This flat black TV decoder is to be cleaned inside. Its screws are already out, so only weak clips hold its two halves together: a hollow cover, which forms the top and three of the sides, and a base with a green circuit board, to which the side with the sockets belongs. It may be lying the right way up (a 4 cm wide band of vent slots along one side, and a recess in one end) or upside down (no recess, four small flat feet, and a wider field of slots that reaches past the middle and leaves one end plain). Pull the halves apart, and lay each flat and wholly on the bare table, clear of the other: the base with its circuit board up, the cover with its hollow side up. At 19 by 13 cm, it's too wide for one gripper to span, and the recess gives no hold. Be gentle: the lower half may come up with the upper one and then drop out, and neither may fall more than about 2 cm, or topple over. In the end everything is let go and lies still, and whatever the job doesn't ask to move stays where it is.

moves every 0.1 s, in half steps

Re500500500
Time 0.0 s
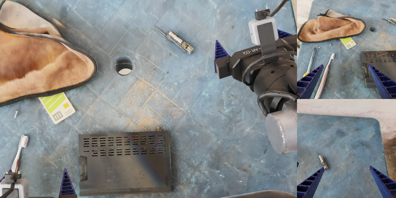C578 R546728335475559577595500531104e577691220 L446730267500560580600499501104e451664150

R496500499500502502500e502500500
R492500500499502506500e502500502
R485500501498502510500e503500505
R485500501495504513500e505500507
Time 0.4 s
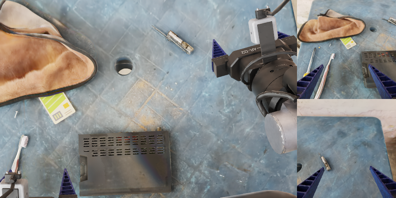C578 R545728335474559577596505529104e577691220 L446730267500560580600499501104e451664150

R482500500495504515500e506500509
R476500499494506517500e506500509
R472500498492506519500e506500509
R470500498492506521500e508500512
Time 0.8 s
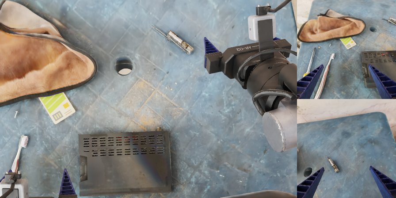C578 R539728335469559575595521523104e578691222 L446730267500560580600499501104e451664150

R468500497489508524500e510498512
R464500497488510526500e509498514
R464498497486510526500e509498514
R462500494484510529500e509498516
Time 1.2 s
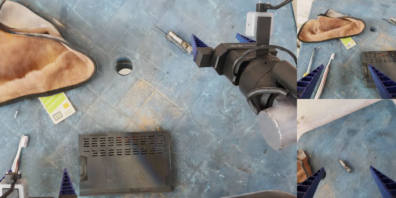C578 R532728334463559572590541513104e580691225 L446730267500560580600499501104e451664150

R460500494483512531500e511498517
R461502492481512531500e511496515
R457500489479512530500e511496517
R460500488477514532500e512496519
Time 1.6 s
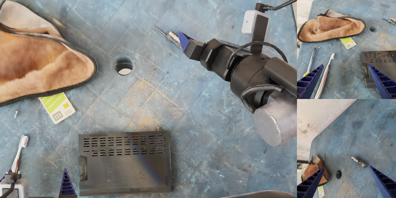C578 R525727333457559568580560499104e582691228 L446730267500560580600499501104e451664150

R458500485475514534500e512496519
R460502486473514533500e512496521
R460500486471514531500e512494523
R462502484469516530500e512494523
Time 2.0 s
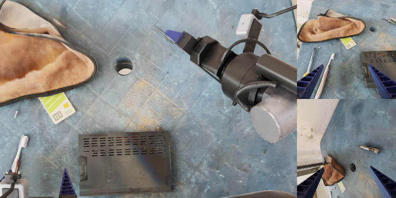C578 R515727329448561560558577473104e585689232 L446730267500560580600499501104e451664150

R463502482467516532500e512494521
R464504478465518532500e514492521
R468502479463518529500e514492521
R468502477461518529500e512492523
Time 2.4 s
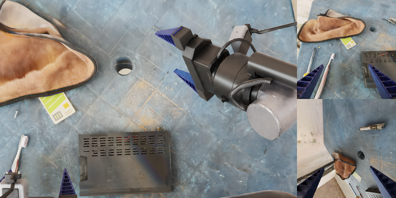C578 R508727325442562552537578449104e587688236 L446730267500560580600499501104e451664150

R471502480460520526500e512492523
R474504478458520526500e514490523
R476504479456520526500e514490523
R480506479457522522500e512490523
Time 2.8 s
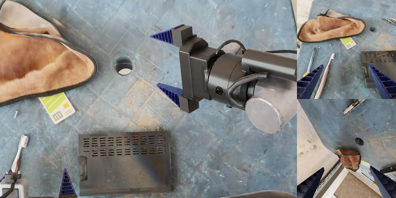C578 R502727320436565541509559420104e590686241 L446730267500560580600499501104e451664150

R480504478457522522500e512488523
R482504478455522519500e514488521
R486506481454522517500e512488523
R488504481454524517500e512488523
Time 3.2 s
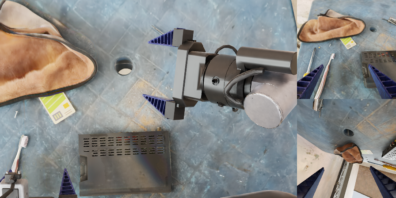C578 R498728316432567529487528405104e592684245 L446730267500560580600499501104e451664150

R492506480454524515500e512488519
R494506480454524513500e512486519
R495504485454524513500e512486521
R497504485455524511500e510486520
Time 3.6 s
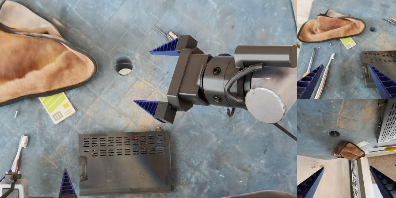C578 R497728312429568519468492406104e594681249 L446730267500560580600499501104e451664150

R499506487455526509500e510486519
R499506485456524507500e509486518
R502506488458524508500e509486518
R504506491458524506500e509486516
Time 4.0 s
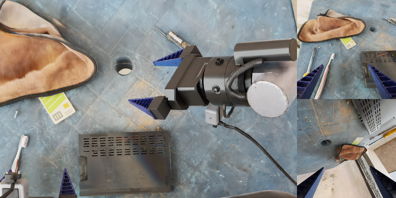C578 R496728310427568511454464419104e596679252 L446730267500560580600499501104e451664150

R506506491458524504500e509486516
R506504493460524504500e509486516
R507506493463522503500e509486514
R507506493465522501500e507488514
